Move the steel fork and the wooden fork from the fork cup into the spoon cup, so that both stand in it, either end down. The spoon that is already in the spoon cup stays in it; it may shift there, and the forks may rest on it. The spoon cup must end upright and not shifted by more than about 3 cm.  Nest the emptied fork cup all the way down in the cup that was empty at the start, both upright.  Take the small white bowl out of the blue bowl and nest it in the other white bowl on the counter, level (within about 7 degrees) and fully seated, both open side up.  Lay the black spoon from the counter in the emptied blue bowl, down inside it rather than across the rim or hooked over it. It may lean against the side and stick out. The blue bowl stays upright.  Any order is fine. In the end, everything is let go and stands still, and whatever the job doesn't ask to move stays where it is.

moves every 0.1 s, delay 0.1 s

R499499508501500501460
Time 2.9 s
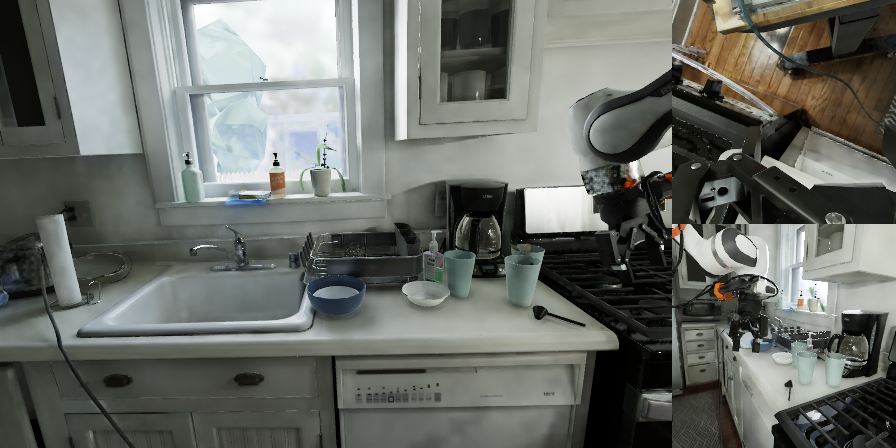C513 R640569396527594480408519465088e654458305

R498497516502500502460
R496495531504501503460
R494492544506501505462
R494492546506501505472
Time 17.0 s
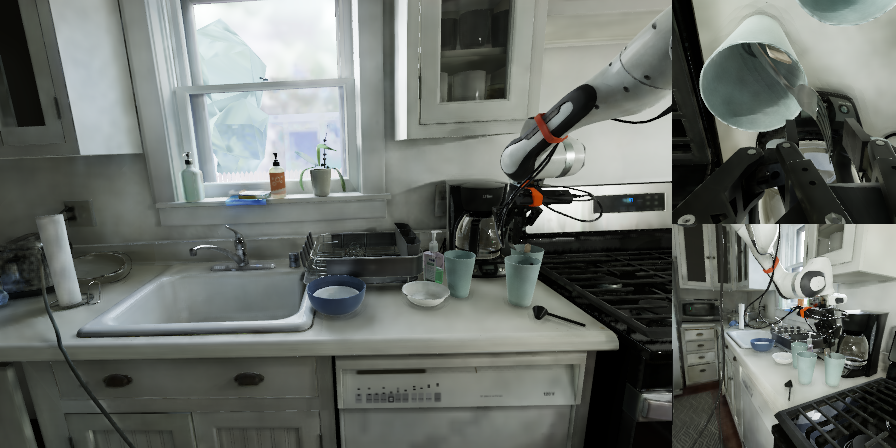C513 R627574496499595531400498500038e639472366

R500499498500500500462
R500499498500500500464
R500499498500500500474
R500499498500500500483
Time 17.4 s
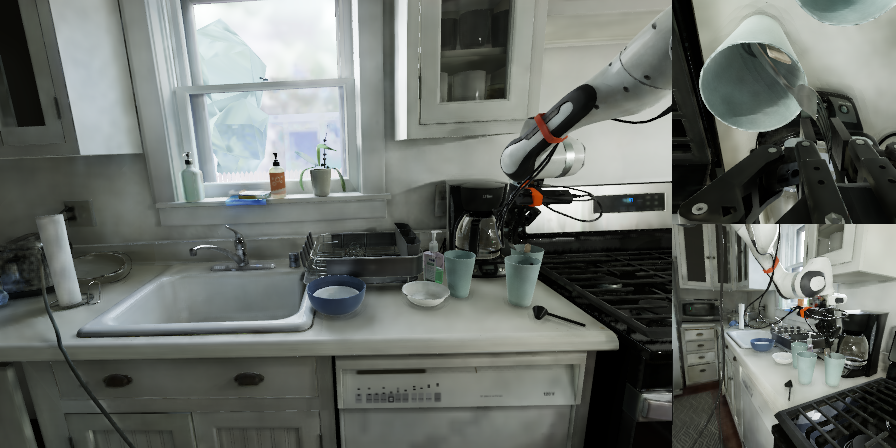C513 R627574496499595531400499500008e639472366

R500498498500500500493
R499491498
R499484498
R498466498
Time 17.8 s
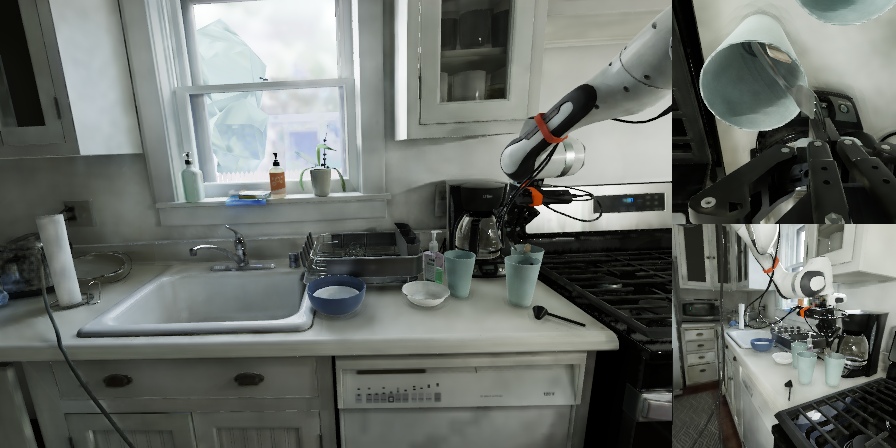C513 R627574496499595531400499500003e639471365

R497450497
R495434498500502500497
R494425498501505499497
R493429495502512497497
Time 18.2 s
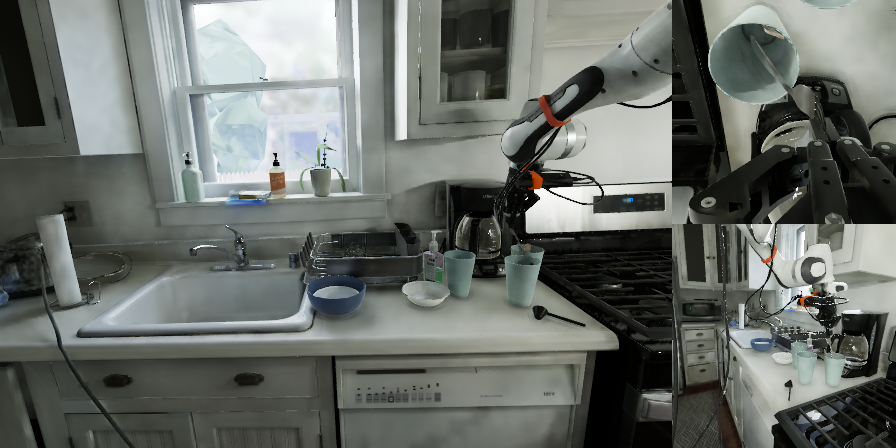C513 R626560496499595531400499501003e639469362

R492436491503517495497
R493455478504521494497
R495470467504522493497
R497485470503517495497
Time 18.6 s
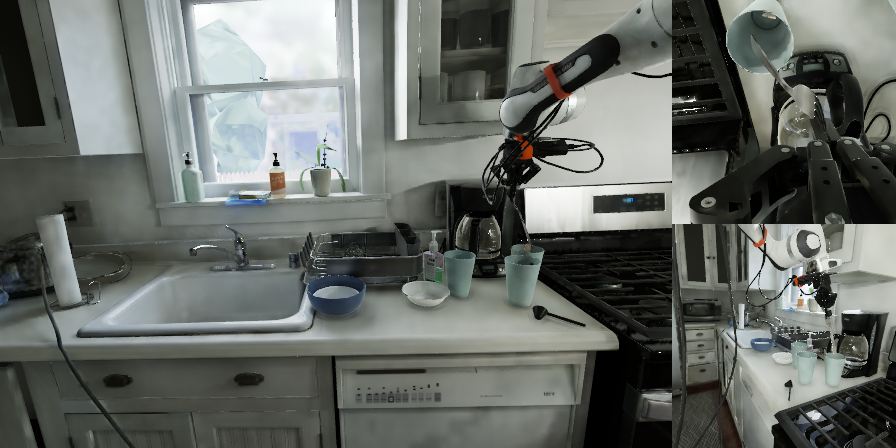C513 R624541493510593534402504519003e639465354

R498490465503517499497
R498492464503518502497
R500494470502515502497
R495491475502515506497
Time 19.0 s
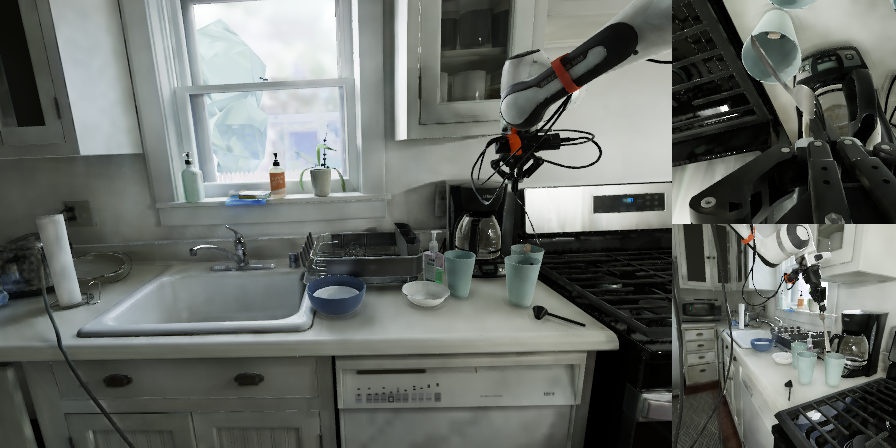C513 R623537485520592535408505539003e640462347

R491488480503516510497
R488488485504518514497
R486489488504519516497
R488496489504518518497
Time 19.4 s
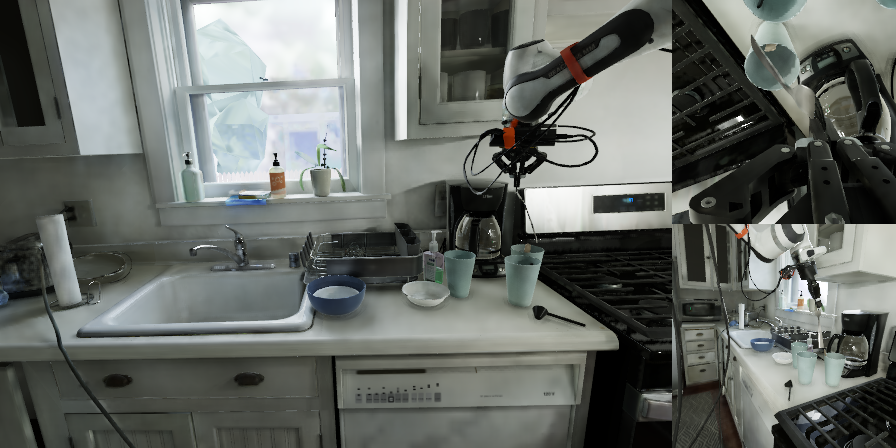C513 R621533482519592536416496554003e641461344

R491502490504518519497
R495507492503514516497
R498510494503510513497
R499510496503507511497
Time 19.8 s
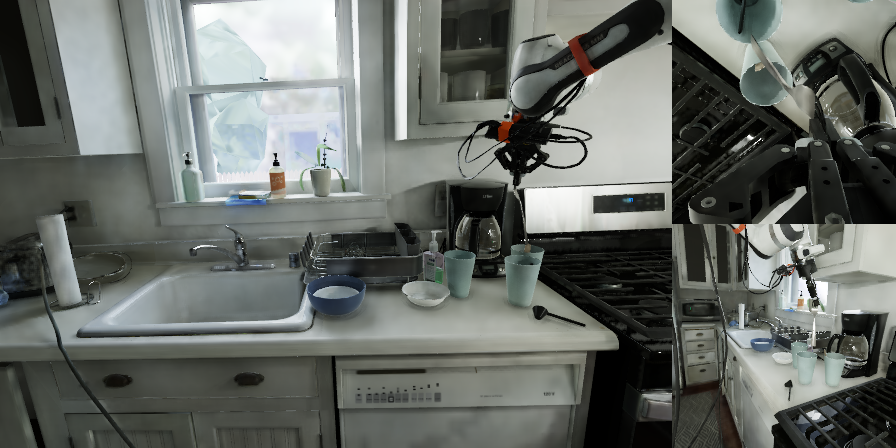C513 R620532480512593536428484568003e643460341

R499510497503505510497
R498508498503504508497
R497506498502502506497
R495503498502500505497
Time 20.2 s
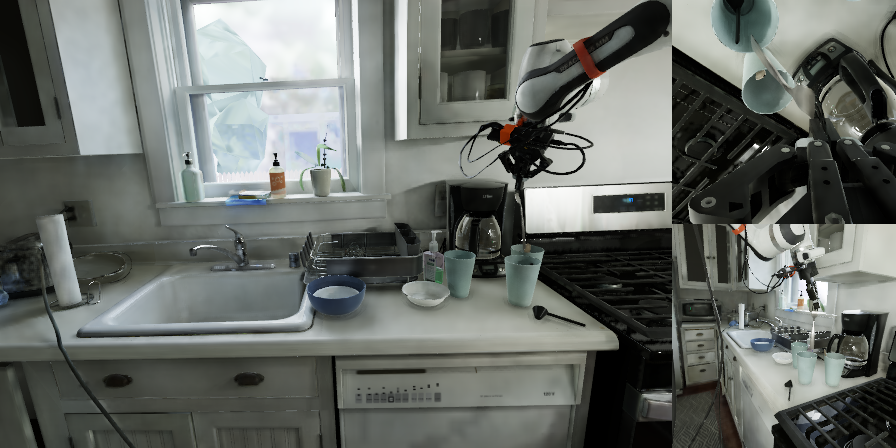C513 R622535479510593536434479572003e644459340

R494501499502499505497
R495500499502499505497
R495500499502499504497
R497501499501499503497
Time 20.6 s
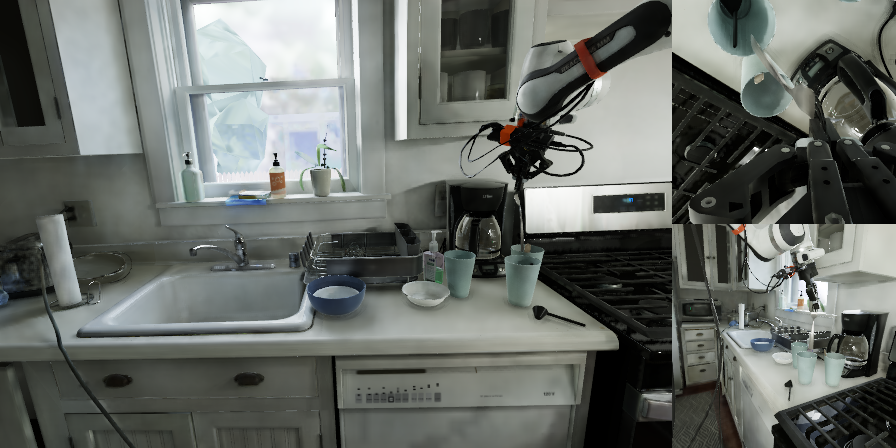C513 R621535479507593537435476573003e644459339

R497501499
R498500499
hold
hold
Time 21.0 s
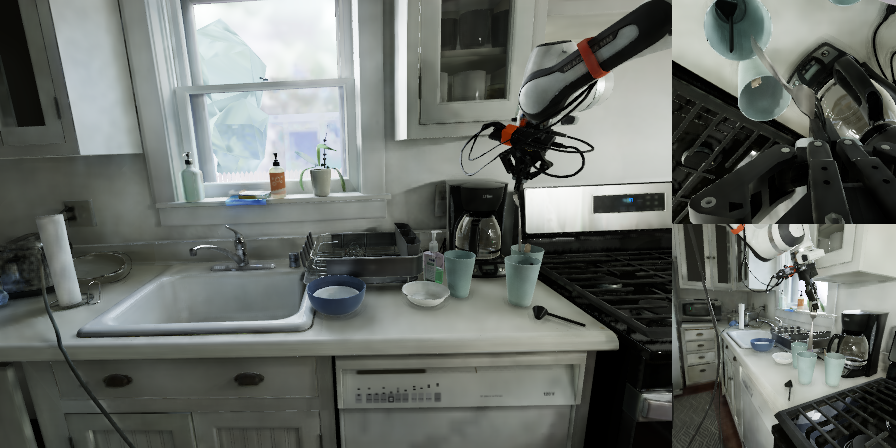C513 R621536478506593538436475572003e644459339

hold
hold
hold
hold
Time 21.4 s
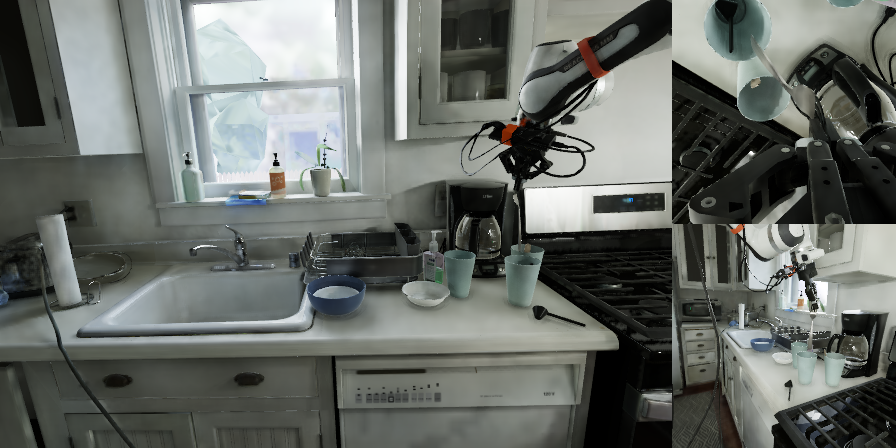C513 R621535478505593538435475572003e644459339

R498508502500499499497
R497515503499498498497
R495529504499498497497
R495540505499498497497
R497549506500499497497
R500552506
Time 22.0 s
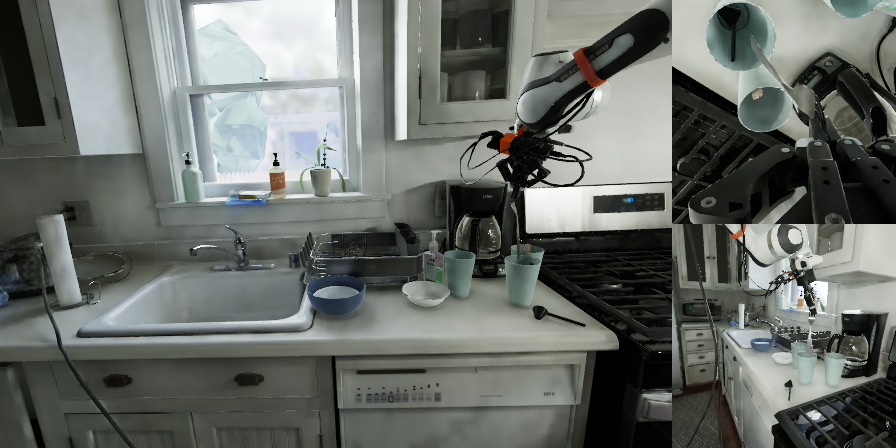C513 R619544478505593536433476570003e643460341

R502542506
R503538505
R503532505
R502529505
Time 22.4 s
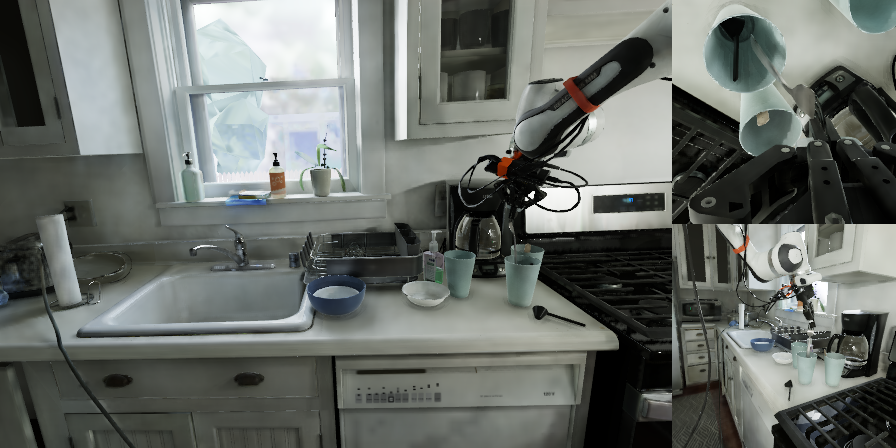C513 R618556478505593536432477570003e642461345

R502527505
R502523505
R502519505
R502514505
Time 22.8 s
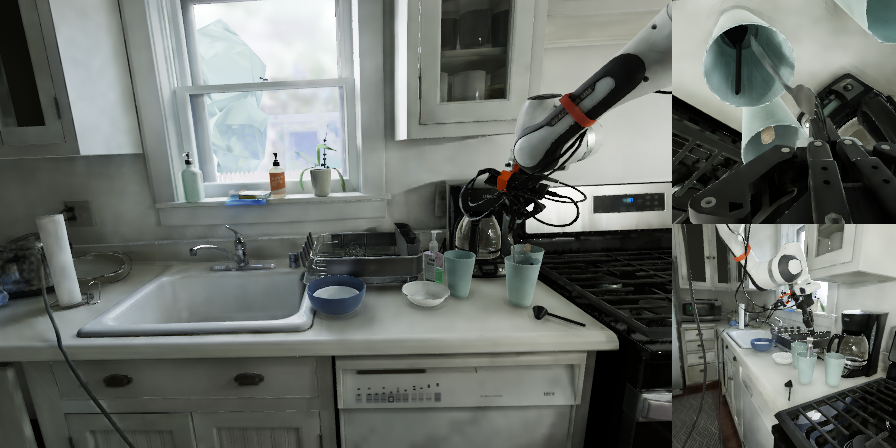C513 R619563478505593536432477569003e641462347

R502512505
R502511505
R502511504
R502512504
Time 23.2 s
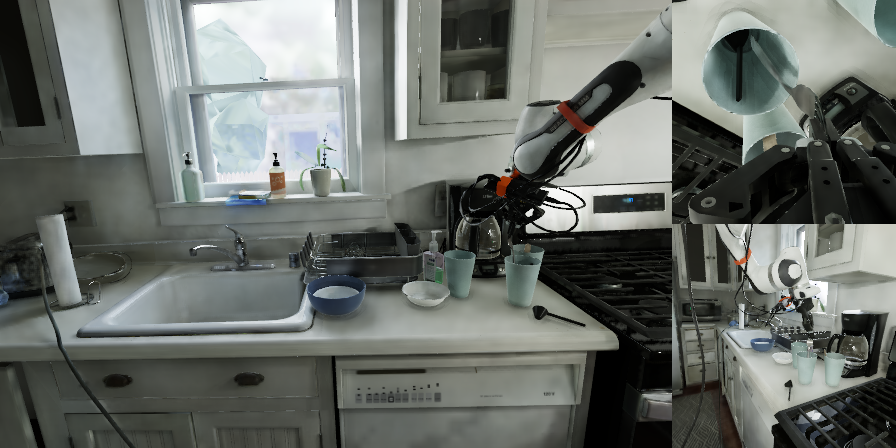C513 R618567478505593536432477569003e640462349

R502512504
R502509505
R502506505
R502504505
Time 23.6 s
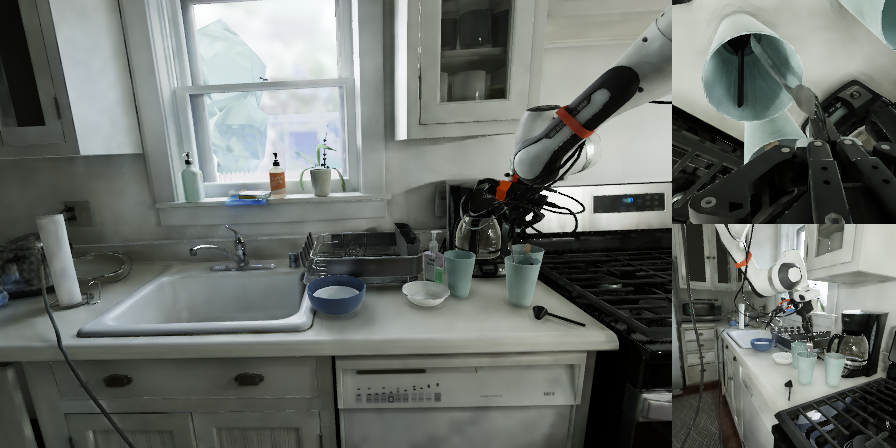C513 R618569478505593536432477569003e640463349

R502503505
R502502505
R502502504
R501502504
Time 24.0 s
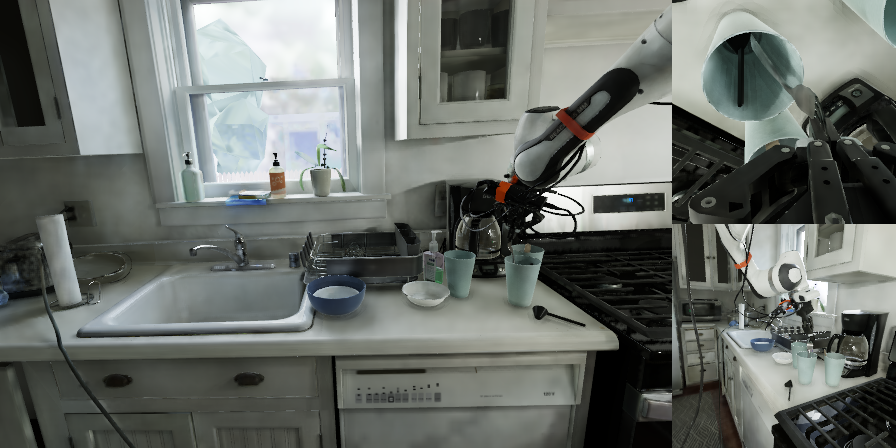C513 R619569478506593537432477570003e640463350

R501501503
R500500503
R500498503
R500498503
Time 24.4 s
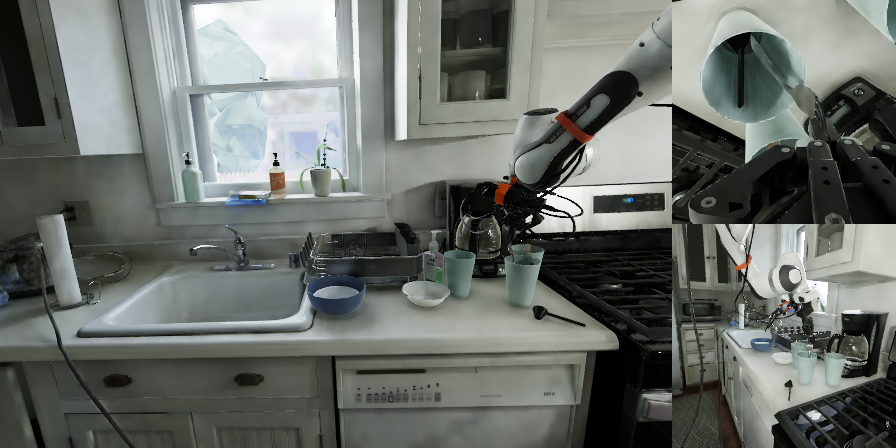C513 R619570479507593537433477570003e639463350

R500499502
hold
hold
hold
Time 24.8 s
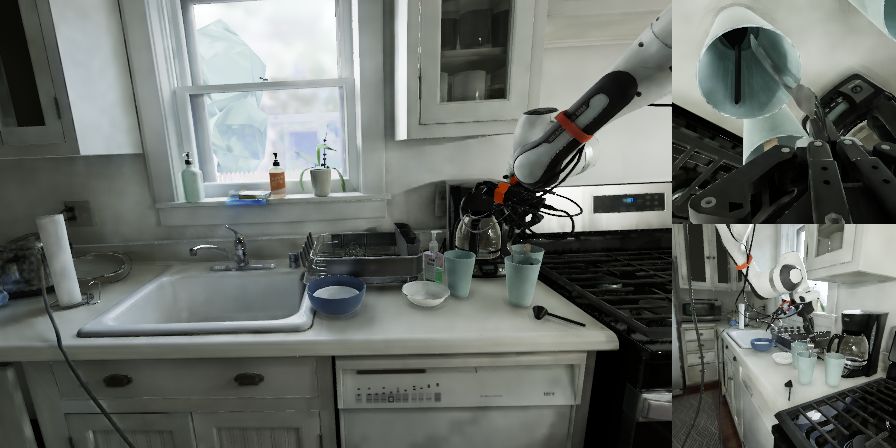C513 R619570480507592537433477570003e639463351

hold
hold
hold
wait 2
R501499499499500500529
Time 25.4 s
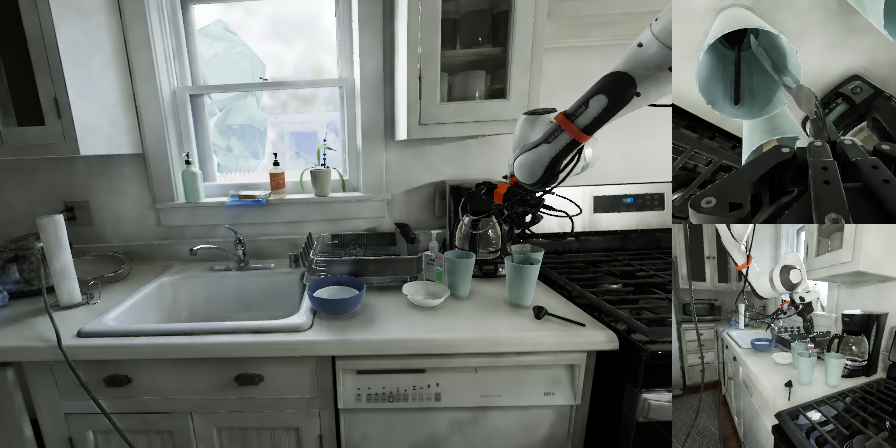C513 R619570480507592537433477570003e639463351

R501499499499500500529
R500491495499500500527
R499484492499500500518
R499475490499507502509
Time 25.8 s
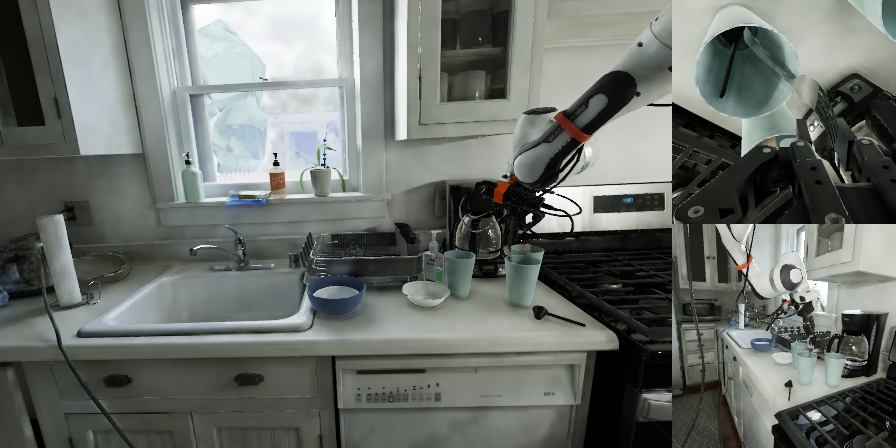C513 R619569480508592538433477570031e639463350

R499468489499513504500
R501466489499519506500
R502468491499522507500
R505474492499524507500
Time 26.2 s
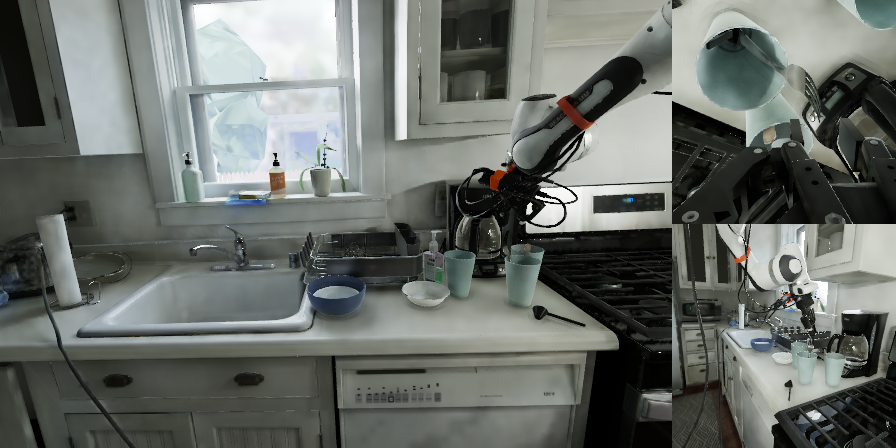C513 R618561479508593536443475578032e640462348

R506480493499525508500
R508488495499525508500
R510493496499525508500
R512500496498525508500
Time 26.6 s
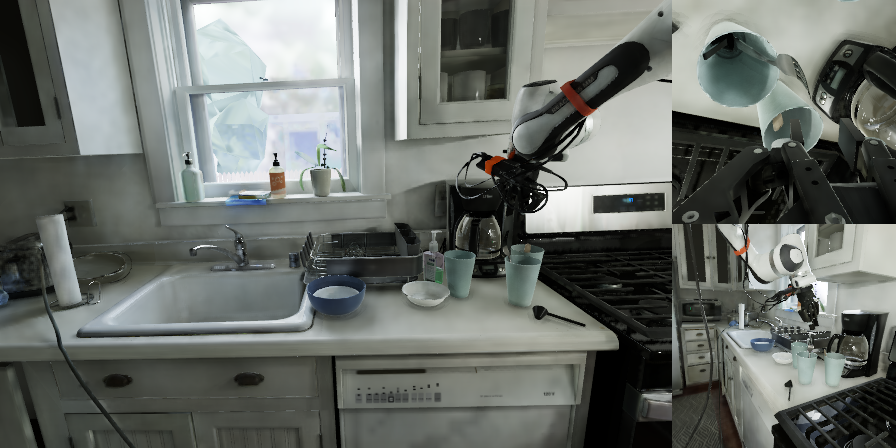C513 R621555479510593534468471590032e641461346

R513504497498525508500
R514511499498525509500
R515517501498525509500
R516523502498525509500
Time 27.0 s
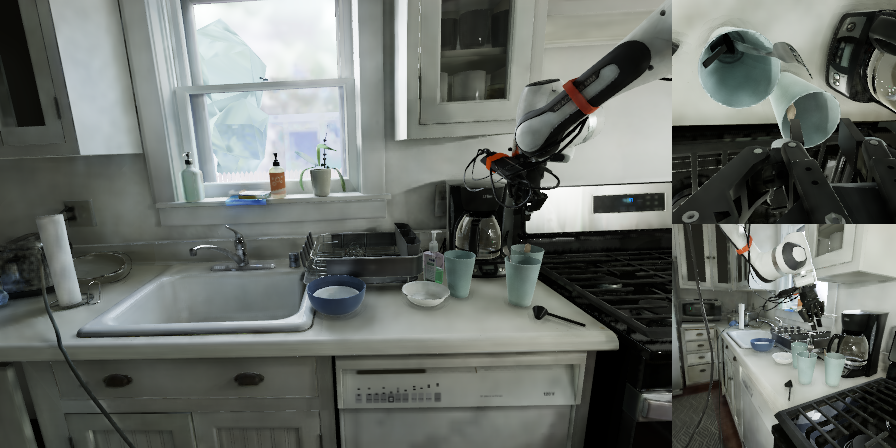C513 R625556478512594532490469595032e641461346

R515524503499524509500
R510519504499518507500
R507517505500516507500
R504514506501515507500
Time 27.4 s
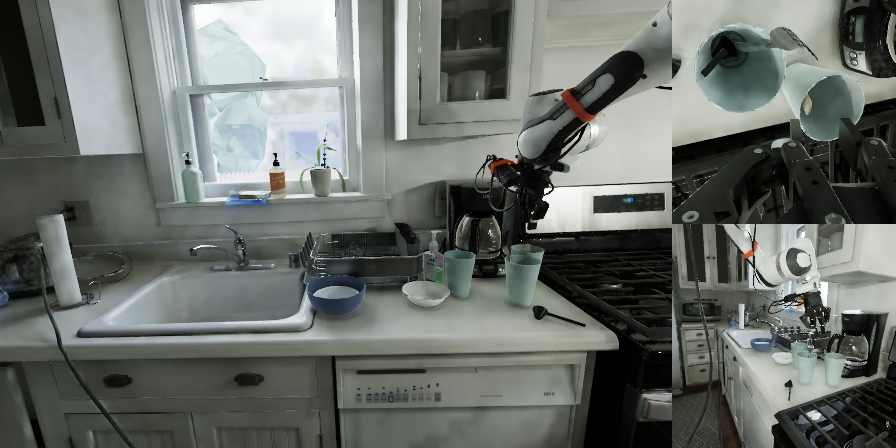C513 R631563478513595527514471595032e641463349

R503513506501514506500
R503512507501512506500
R501509506502508505500
R500509507502508505500
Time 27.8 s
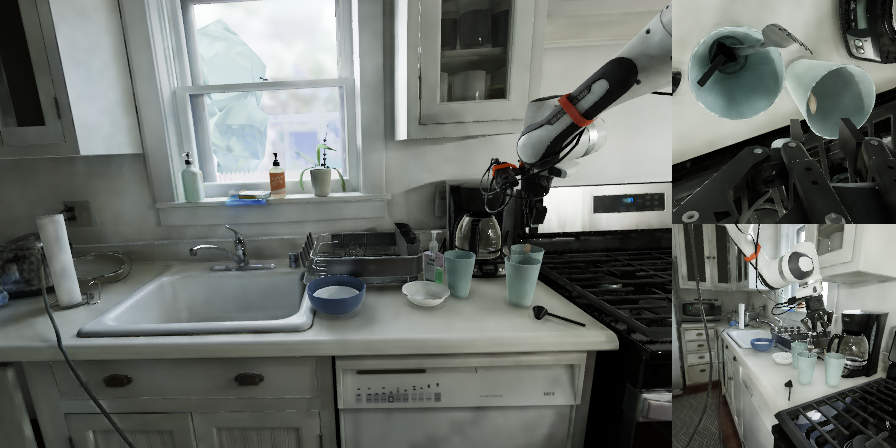C513 R632565479513596525525472593032e640463351

R500510506502508505500
R500511506501509505500
R500511506501508505500
R499508506502506504500
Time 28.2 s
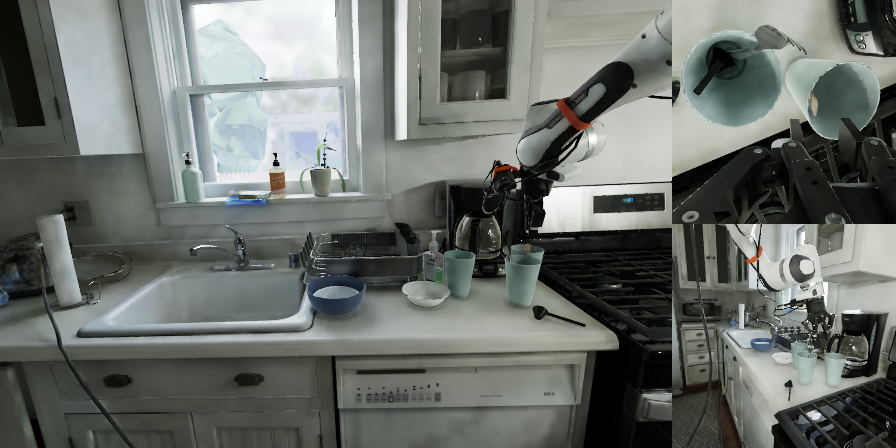C513 R633568479512596524532473591032e640464352

R498505506502504504500
R498503505502503503500
R498502504502502503500
R498502504502502503500
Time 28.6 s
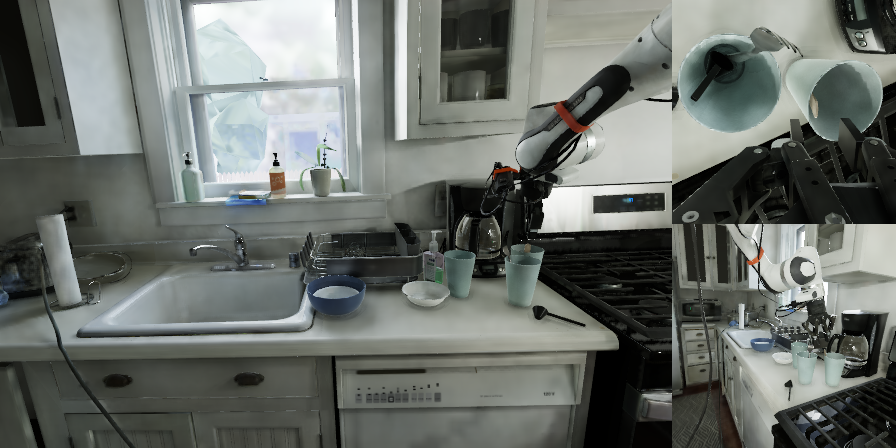C513 R633569480512596524535473590032e640464353

R498502504501502503500
R499502502
R499502501
R498501501
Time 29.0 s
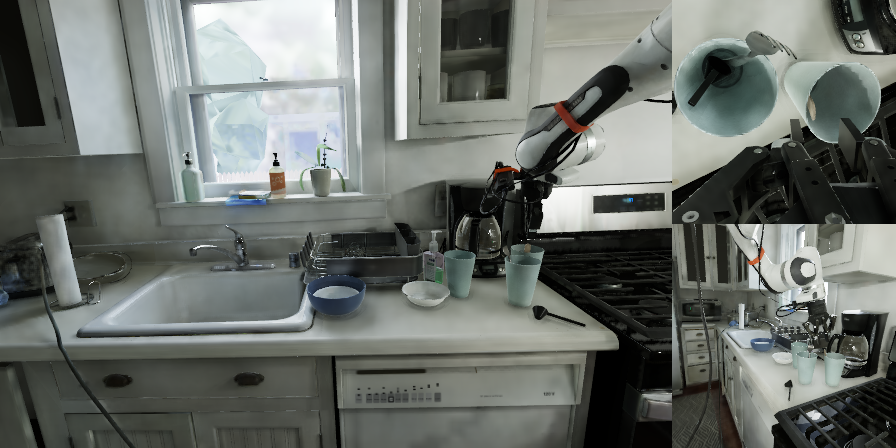C513 R633569480511596525537473589032e640465354

R498500500
R498500500
hold
hold
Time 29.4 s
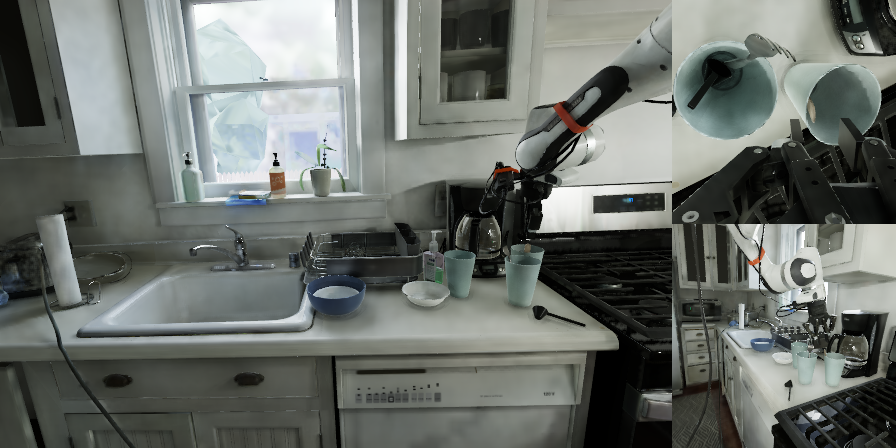C513 R633569481510596525537473589032e640465354

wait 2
R501509502500499499500
R502516505501498499500
R502517505
R503520505
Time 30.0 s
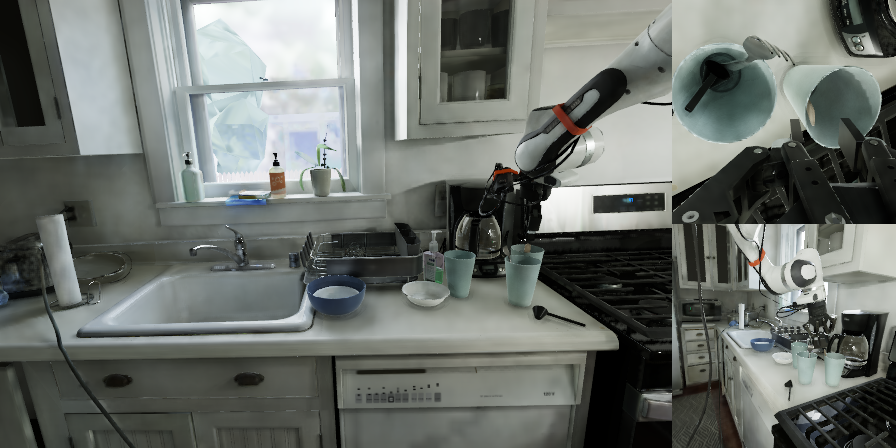C513 R633572482510596526537472589032e639465355

R503518503
R502516503
R501512502
R501510501
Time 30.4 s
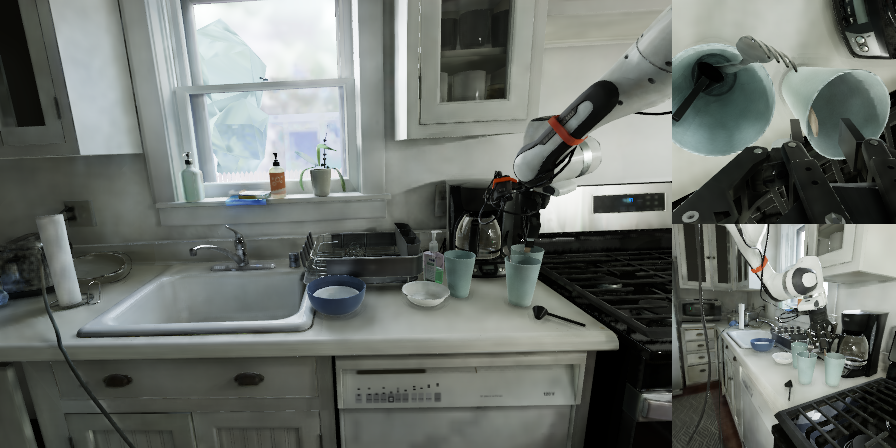C513 R633577483511596526537472589032e638467358

R501509501
R501509502
R501509502
R501510502
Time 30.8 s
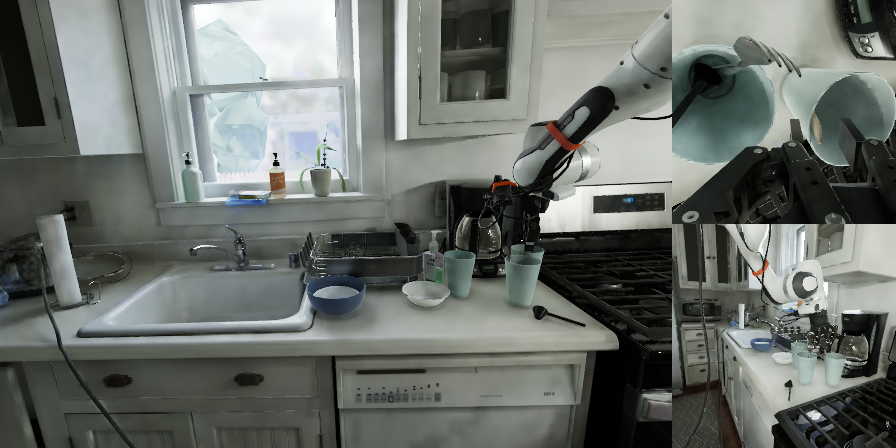C513 R634580484511596526537472589032e638468360

R501507501
R500504501
hold
hold
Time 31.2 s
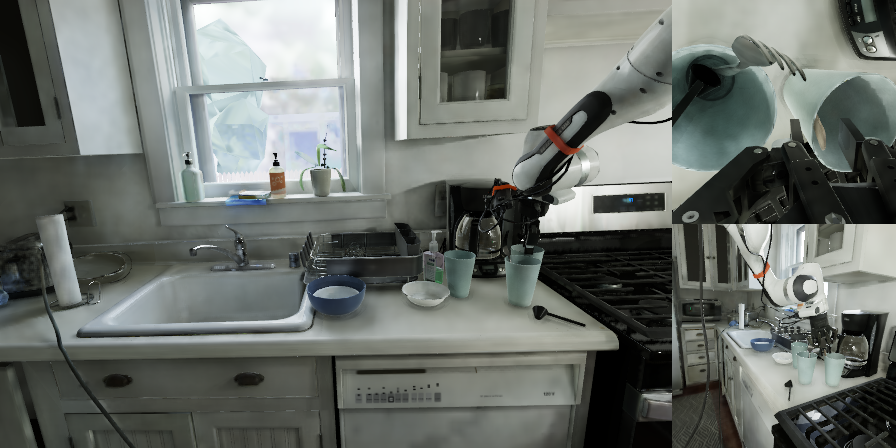C513 R634581484511596526537472589032e637469361

hold
hold
R500500500500498499468
R501499500500499499468
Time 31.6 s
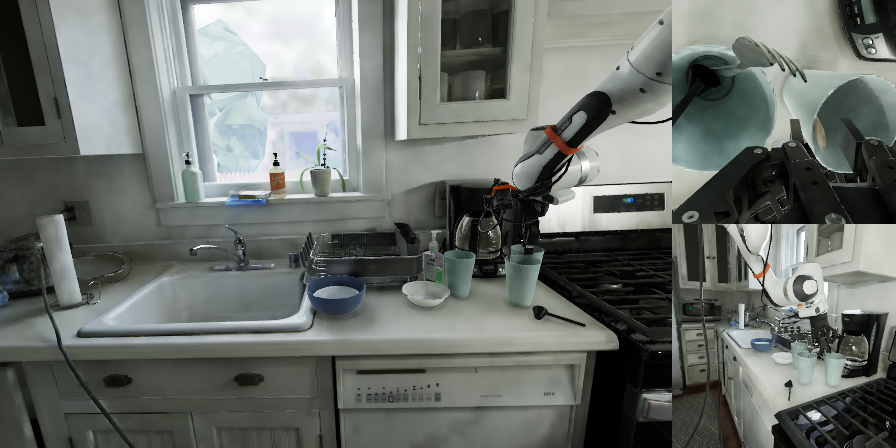C513 R634581484511596526536472589030e637469361

R501499500500499499471
R501499500500500499480
R501499500500500499490
hold
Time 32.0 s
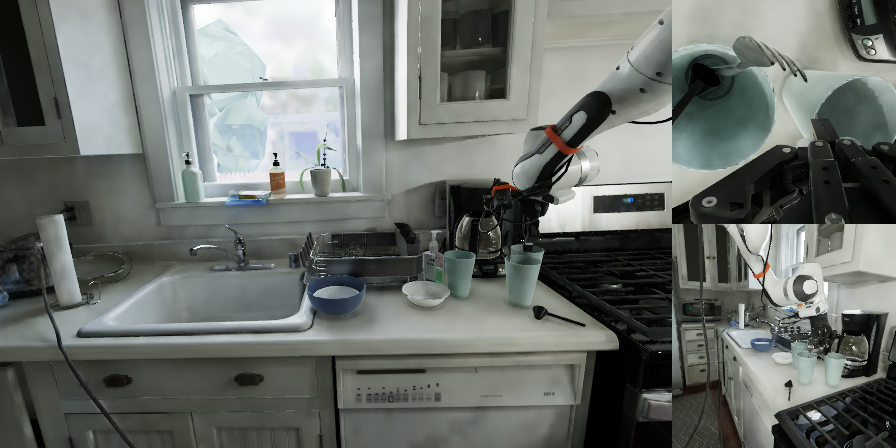C513 R634581484511596526535472589002e637469361

R501493499
R501487499
R501472499
R502458497
R503442493
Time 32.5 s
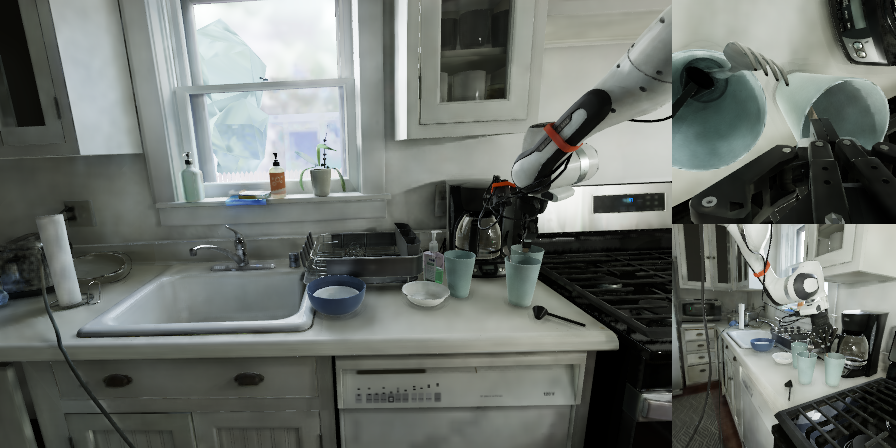C513 R633577486510595528535470589002e638468359

R503432491497500498498
R500427487497499494498
R496427485496498490498
R497443472496498487498
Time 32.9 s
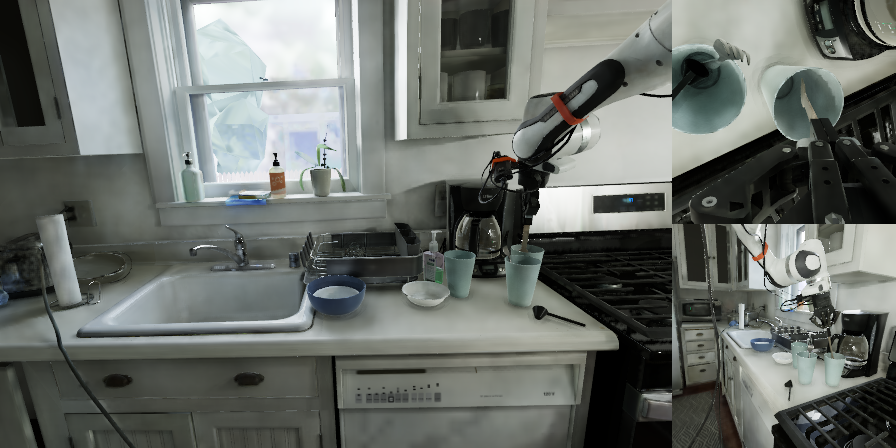C513 R633559486512595528533470589002e640465354

R500458461496499486498
R504473456496500487498
R502482450497500491498
R498486446497500495498
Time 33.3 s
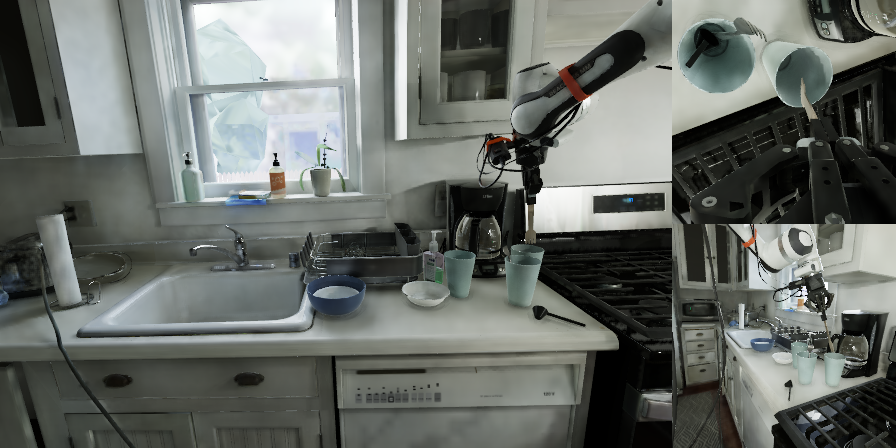C513 R631546480523594526525468592002e641462347

R496489445497499498498
R498492455
R493493463498500503498
R489495470498500507498
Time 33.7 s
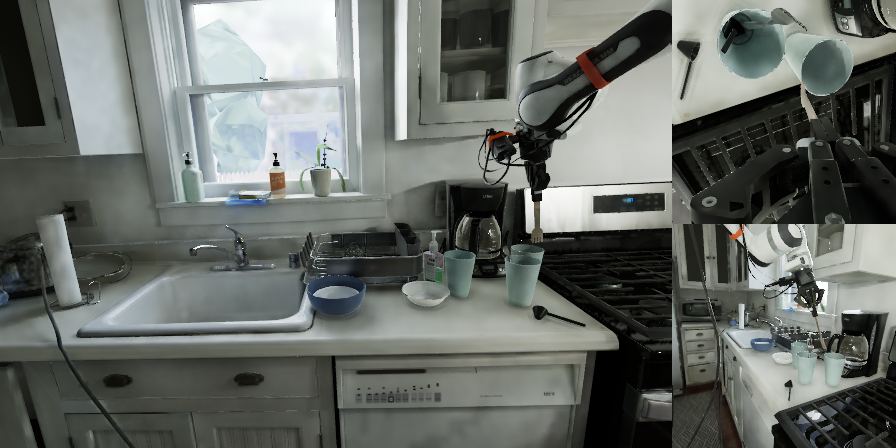C513 R629542469523594525521470593002e644459338

R486497474498500509498
R484498477498500509498
R487499481498499508498
R491504484498499507498
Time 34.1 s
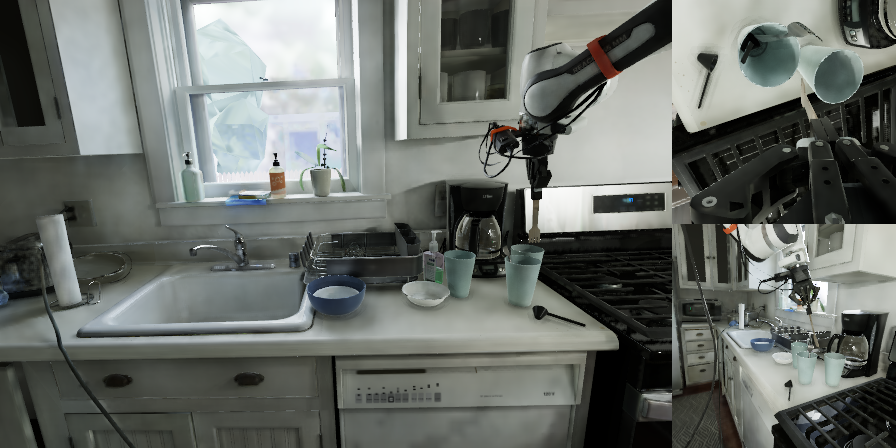C513 R626540465518595525523472593002e646458335

R495508486498499507498
R497511488499499507498
R500512490499499507498
R501512491499499507498
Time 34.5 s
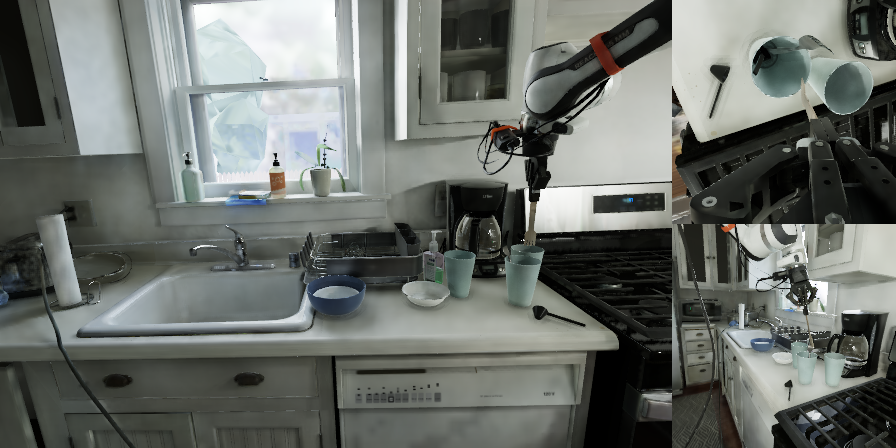C513 R623542463512597523524474594002e647458334

R502510491499499506498
R502506492500499505498
R502504492500500504498
R501502492500500503498
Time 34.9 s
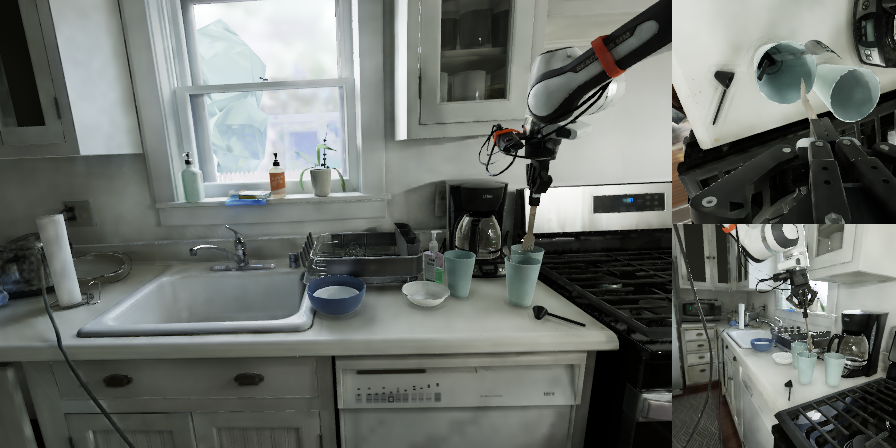C513 R623544463509597523524476594002e647458334

R501502492
R501502492
R501502492
R501501493
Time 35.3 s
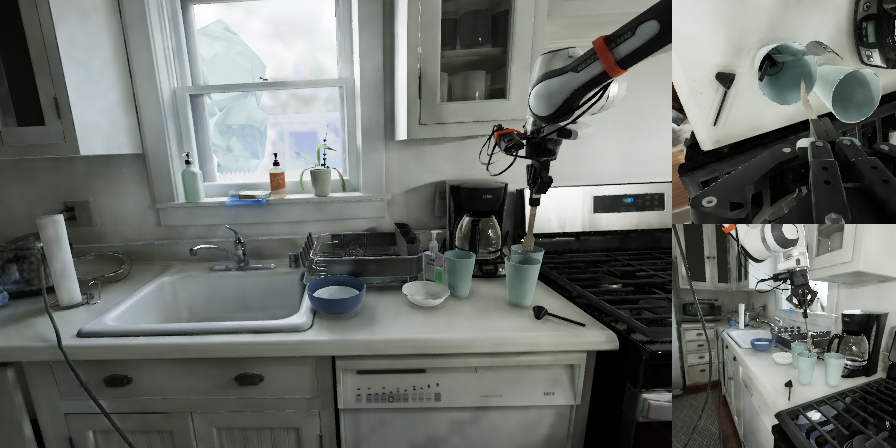C513 R623544462508597523524476594002e648458333

R501500495
R500500497
hold
hold
